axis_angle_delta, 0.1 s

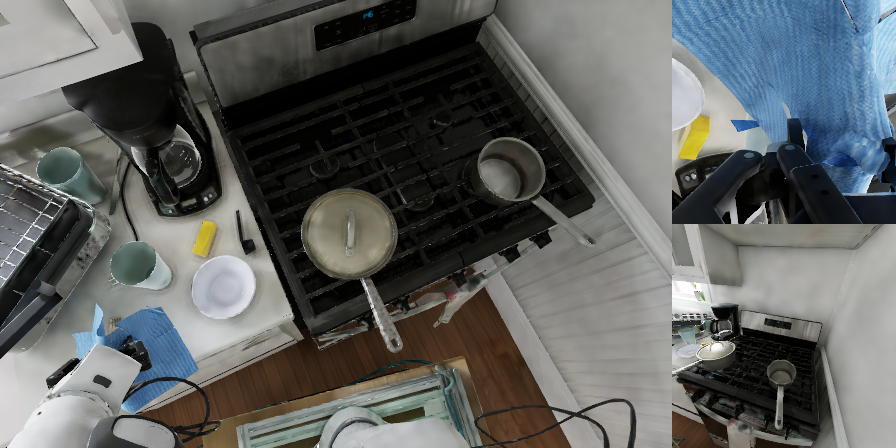R 273 367 183, 51 14 -85, -3 99 14, 41. Camera 152 30 894, 33 -11 -94, -24 -97 2

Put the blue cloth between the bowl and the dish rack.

position: 2.1 5.6 -3.8; rotation: -0.08 -0.10 0.99 17.2; gripper: 2.8
